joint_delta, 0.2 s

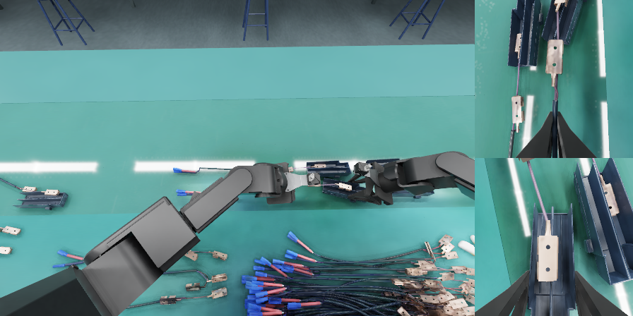R joints -24 53 52 -73 -18 50 11, 451 -314 26, 12 48 -87, 97 -23 1, 45. L joints 19 -3 -51 80 -4 -37 -42, 454 -123 50, 26 -55 -79, -96 -5 -28, 4. Torso joints 20. Base. Camera 219 26 618, 50 0 -87, 0 -100 0

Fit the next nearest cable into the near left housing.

R499498501499500502500494 L504502498483494502515496 B500500500
